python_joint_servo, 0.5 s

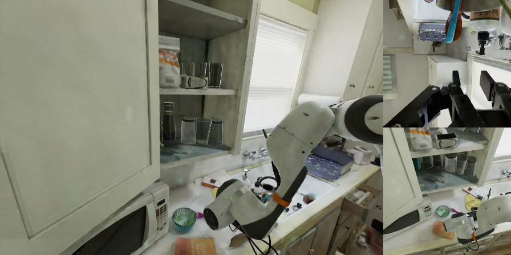R joints -18 20 37 -134 -71 80 157, 425 -119 199, -8 -98 -19, 100 -8 1, 29. Camera 228 572 688, 65 -71 -27, -73 -68 5
arm.servo_j([-0.320, 0.343, 0.653, -2.338, -1.245, 1.392, 2.738])
arm.gripper.move(0.029)

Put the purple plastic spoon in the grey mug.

arm.servo_j([-0.390, 0.237, 0.682, -2.242, -0.999, 1.618, 2.691])
